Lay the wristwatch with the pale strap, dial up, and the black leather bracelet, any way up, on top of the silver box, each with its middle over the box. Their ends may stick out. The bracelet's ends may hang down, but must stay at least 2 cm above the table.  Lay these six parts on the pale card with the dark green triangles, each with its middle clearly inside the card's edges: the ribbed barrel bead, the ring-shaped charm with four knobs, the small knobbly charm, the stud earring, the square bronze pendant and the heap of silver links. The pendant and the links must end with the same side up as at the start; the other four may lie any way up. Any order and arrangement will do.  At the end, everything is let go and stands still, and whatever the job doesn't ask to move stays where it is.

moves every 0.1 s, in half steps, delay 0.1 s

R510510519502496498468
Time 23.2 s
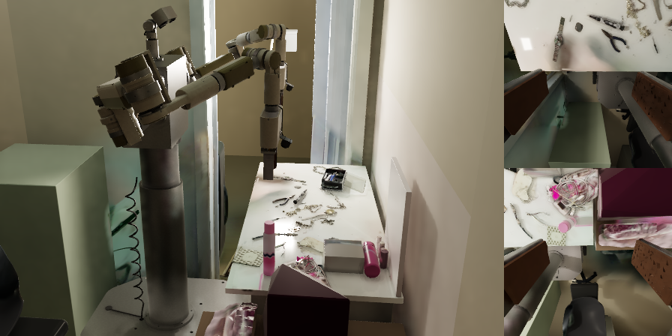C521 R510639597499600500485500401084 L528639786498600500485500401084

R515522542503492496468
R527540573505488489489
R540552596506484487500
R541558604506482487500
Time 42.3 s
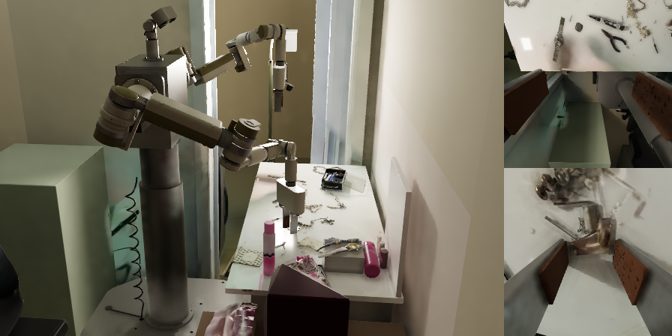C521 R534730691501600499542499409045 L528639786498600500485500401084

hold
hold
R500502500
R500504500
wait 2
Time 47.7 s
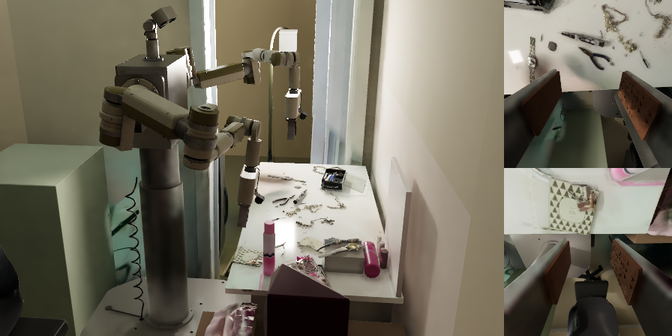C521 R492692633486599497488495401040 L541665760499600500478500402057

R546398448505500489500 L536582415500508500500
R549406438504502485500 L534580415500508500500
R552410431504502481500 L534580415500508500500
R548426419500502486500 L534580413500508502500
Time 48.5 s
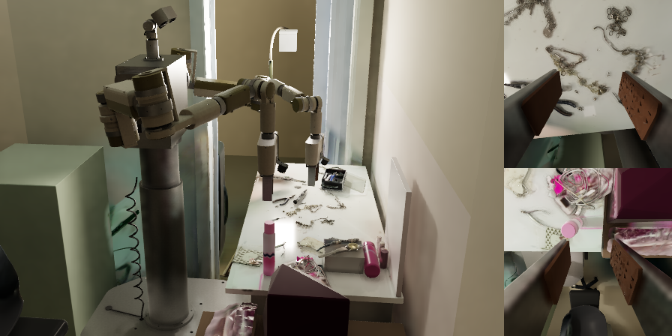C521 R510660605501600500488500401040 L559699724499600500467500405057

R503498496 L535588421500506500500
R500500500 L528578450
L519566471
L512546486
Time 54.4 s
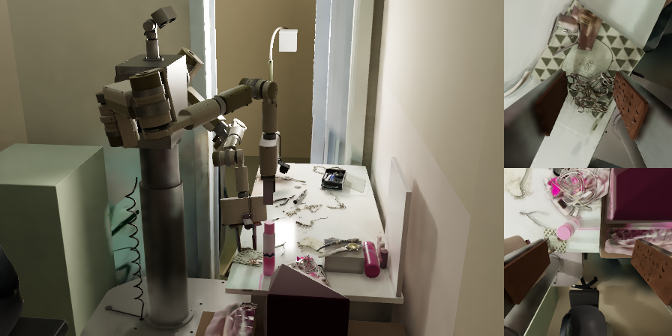C521 R511660603501600500487500401083 L494726646507595470403500477045

hold
hold
hold
L500500500500500500514
L500500500500500500512
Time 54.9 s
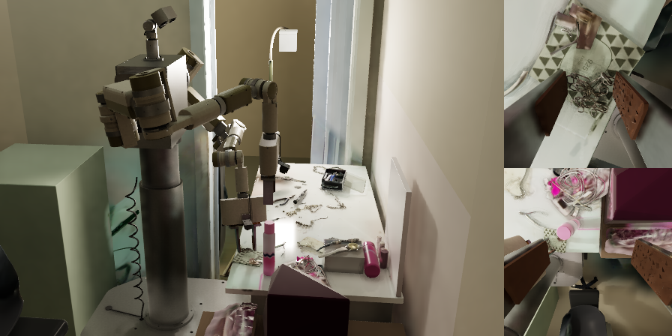C521 R511660603501600500487500401083 L494726646507595470403500477049

hold
hold
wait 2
L500476500500502500500
L502452500502506500500
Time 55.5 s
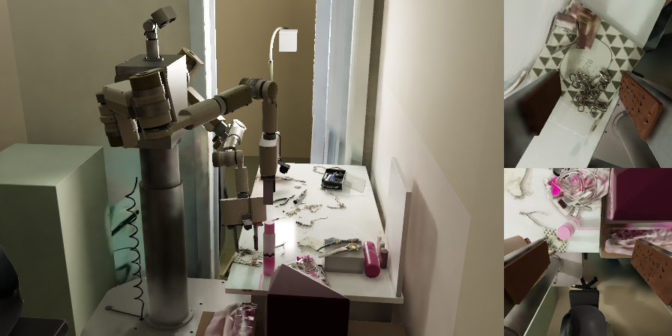C521 R511660603501600500487500401083 L494725646506595470403500478057

L526436529507516495500
L544426559513526494500
L563454583513526494500
L579488599511524495500
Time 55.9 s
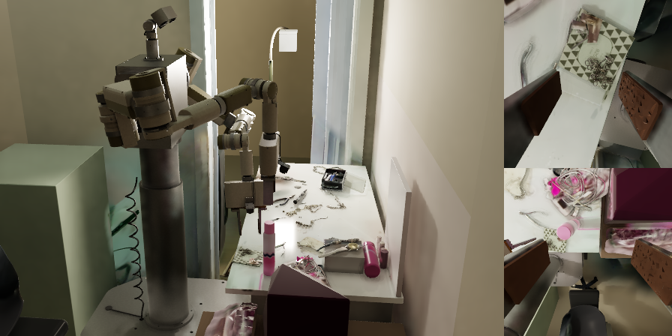C521 R511660603501600500487500401083 L499712654505597476400503493057

L580498605512524497500
L580496605512522497500
L580496607510522499500
L580498607510522499500
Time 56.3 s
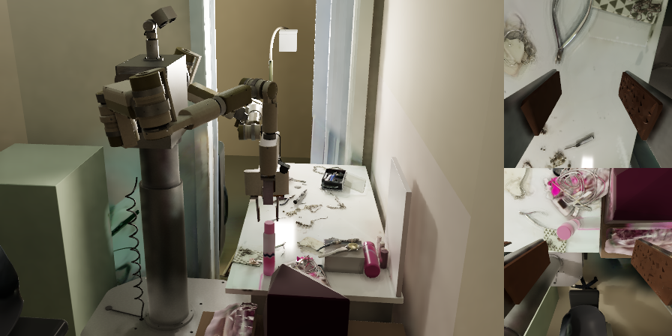C521 R511660603501600500487500401083 L515711676503599483401505513057

L580498607512522499500
L578498605512522499500
L578496605510522499500
L578496605510522501500
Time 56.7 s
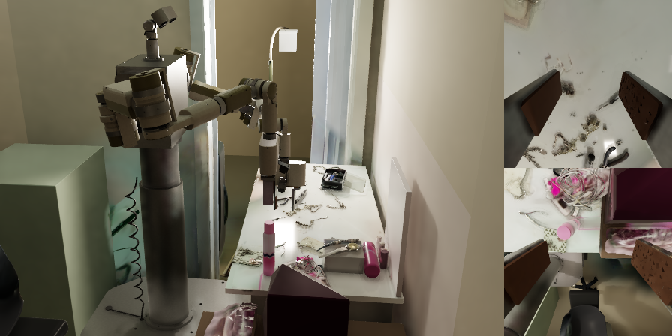C521 R511660603501600500487500401083 L531711699501600491406504533057

L578500607512522501500
L576504606510524501500
L543534557506514501500
L511564511504504501500
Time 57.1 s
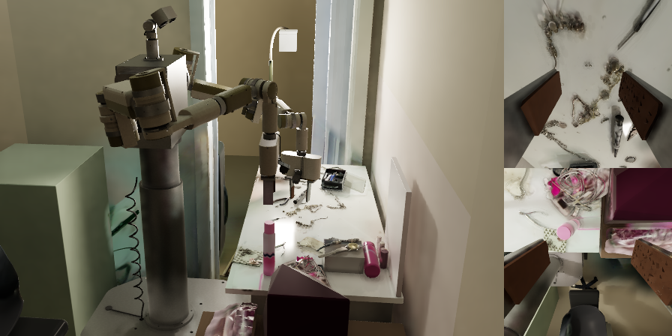C521 R511660603501600500487500401083 L547712720500600499413501549057

L493552493
L493530491
L497512494
hold
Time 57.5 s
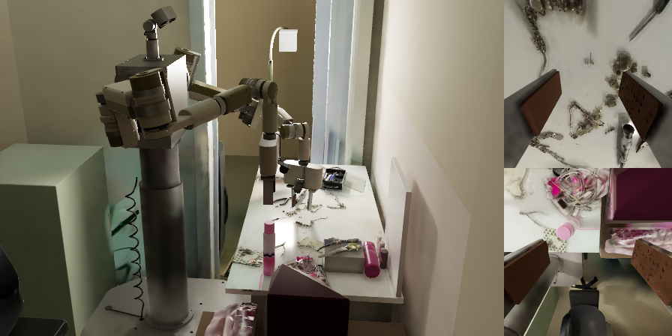C521 R511660603501600500487500401083 L547721720499600500413499550057

hold
hold
L500508498500500500460
L498516496500498500460
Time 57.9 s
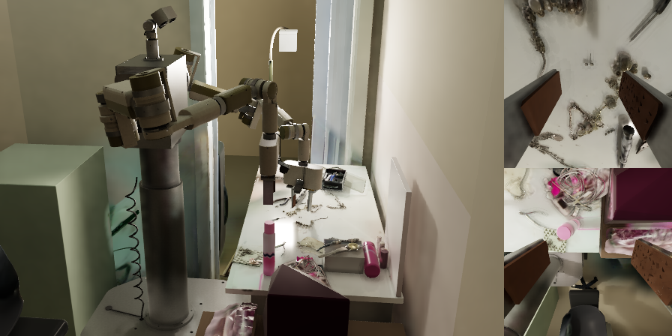C521 R511660603501600500487500401083 L547721720499600500413499550046

L495518493500498500482
L497520492500500500495
L497520492
L495518493500498500500
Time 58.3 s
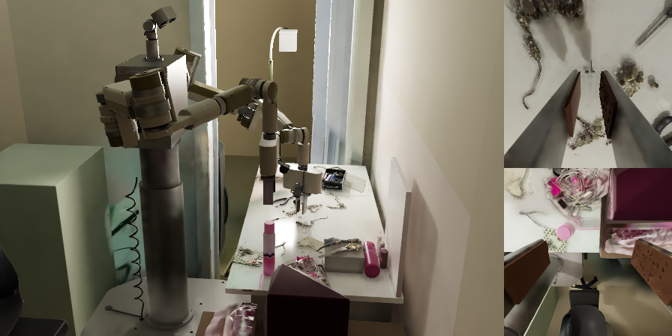C521 R511660603501600500487500401083 L547725719499600500413499549018

L495518493
L495518495
L498514496
L498508496
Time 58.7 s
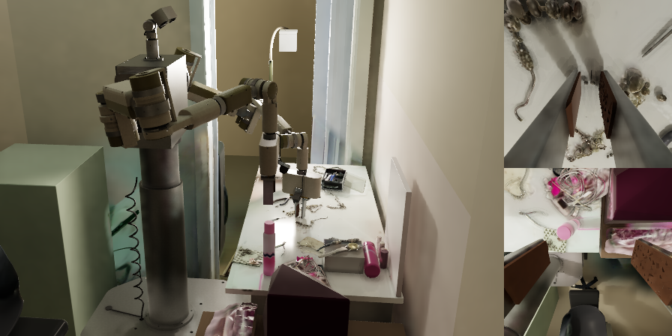C521 R511660603501600500487500401083 L546729717499600500413499549017

L498504498
hold
hold
hold
L500502500
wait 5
L502500500500500500489
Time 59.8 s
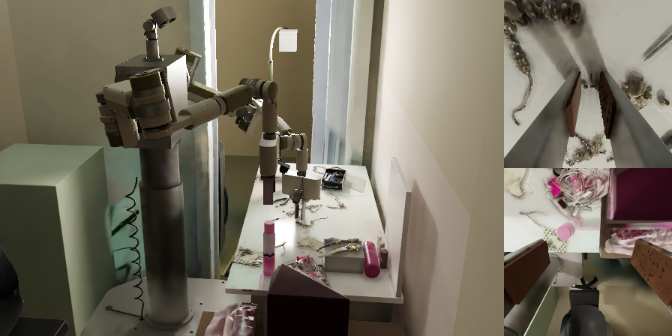C521 R511660603501600500487500401083 L546730717499600500413499549017

L500498500500500500489
hold
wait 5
L500480500498498500495
L500460500498496498495
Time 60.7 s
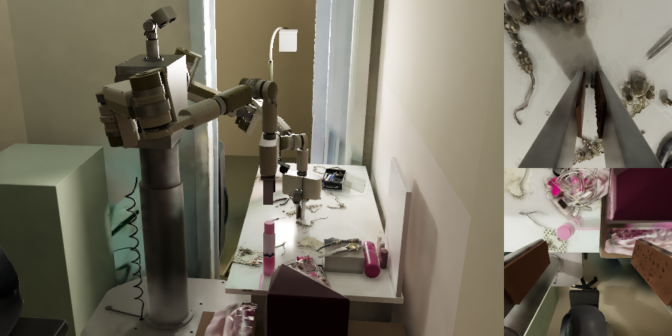C521 R511660603501600500487500401083 L546729716499600500413500549008

L490428481491490495495
L480408468485482494508
L458436441485482496500
L441470417485482496500
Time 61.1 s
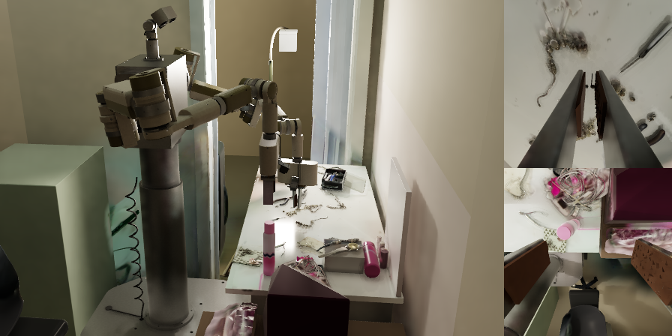C521 R511660603501600500487500401083 L542715711503600493408506539009

L430488406485484496500
L428498404486486498500
L425500402486486498500
L425500402488484498500
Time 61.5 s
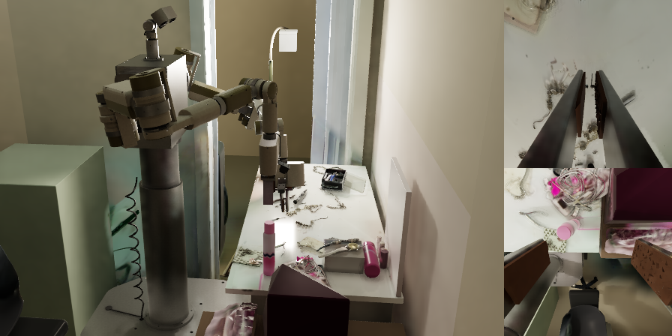C521 R511660603501600500487500401083 L528712691507598482404512525009

L423500401486486498500
L423500401484486500500
L425500402486486500500
L423498403486486500500
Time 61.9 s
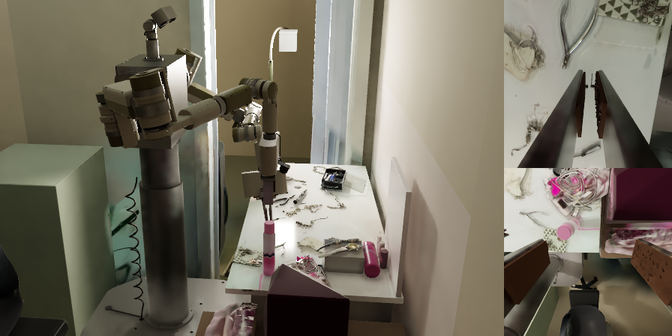C521 R511660603501600500487500401083 L512712670512596473402515511009

L423500401484486500500
L423500401484486500500
L426520408486486502500
L433540416486488502500
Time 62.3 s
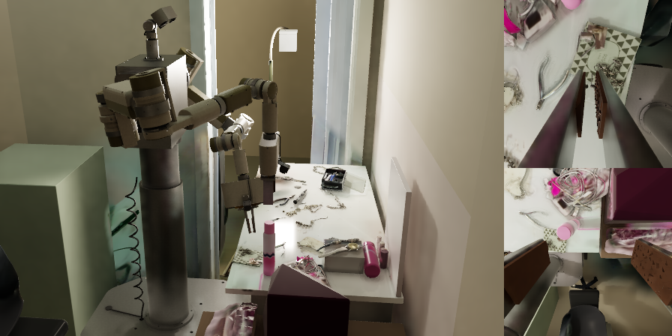C521 R511660603501600500487500401083 L497713649516592464401516497009

L458556451492494503500
L480564482
L494546497
L496528500
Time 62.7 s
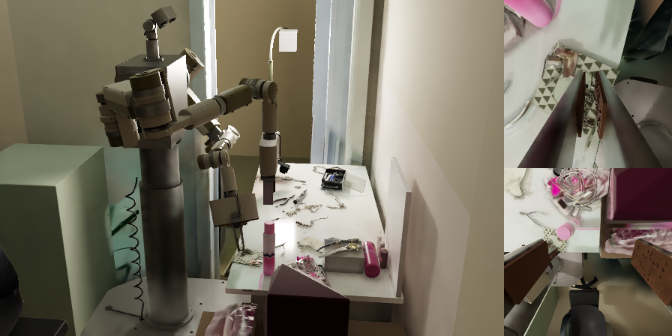C521 R511660603501600500487500401083 L489724640516590460401515492009

L498512500
hold
hold
hold
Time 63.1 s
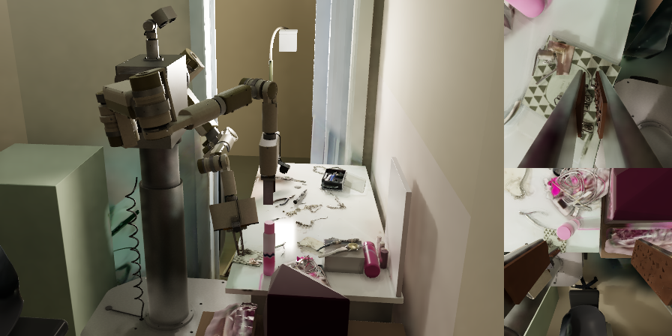C521 R511660603501600500487500401083 L489726640516590460401515492009

L500500500500500500514
L500500500500500500508
hold
hold
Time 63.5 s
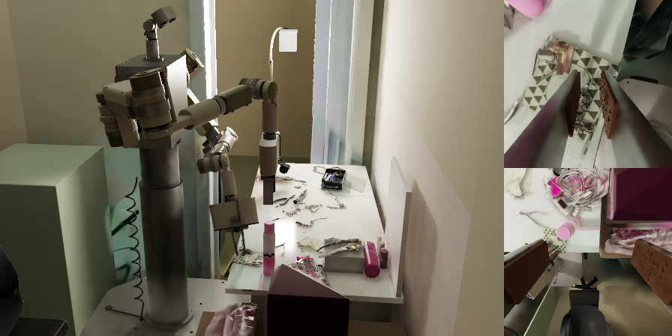C521 R511660603501600500487500401083 L489726640516590460401515492018

hold
hold
L502476500500494502500
L502452502500490504500
L518434532502474514500
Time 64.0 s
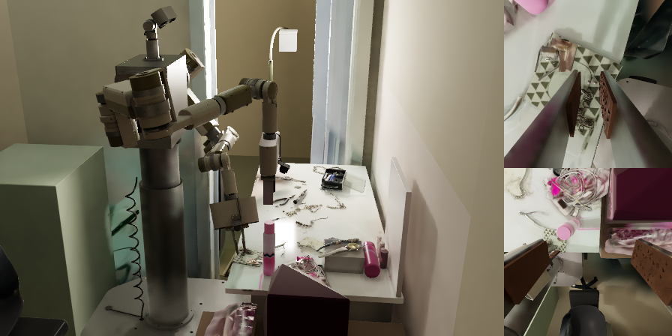C521 R511660603501600500487500401083 L490723640516591461401513489017

L534424562505456524500
L555452588504456520500
L566486607504458518500
L567498617506458517500
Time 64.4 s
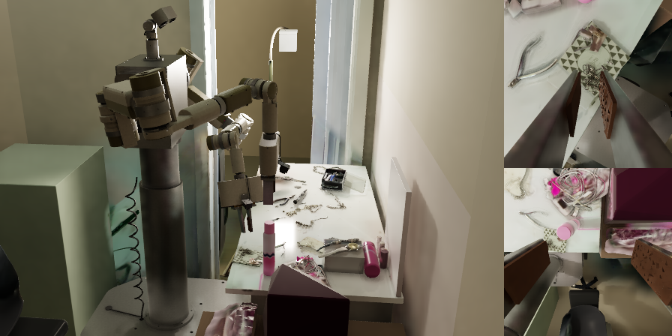C521 R511660603501600500487500401083 L496711654513594467408499460017

L569498616506458515500
L567498617506458515500
L569498618508456515500
L567498617508456513500
